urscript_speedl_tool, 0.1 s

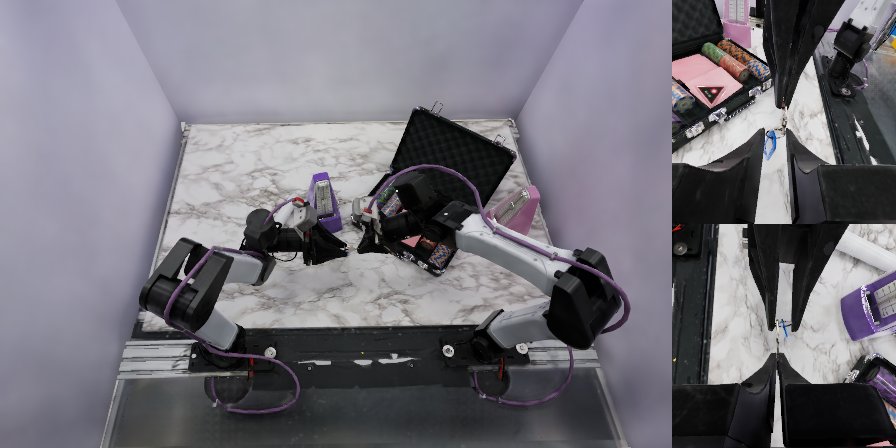R 58 777 379, -84 54 -4, -4 1 100, 2. L 14 788 384, 100 0 3, 3 -21 -98, 19. Camera 941, 0 87 50, 100 0 0

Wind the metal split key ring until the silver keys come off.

speedl(in_tool([-0.007, -0.005, 0.014, -0.08, -0.02, 0.00]), a=5) # right
rq_move(255) # right
speedl(in_tool([0.002, -0.002, 0.005, 0.00, -0.01, 0.05]), a=5) # left
rq_move(150) # left
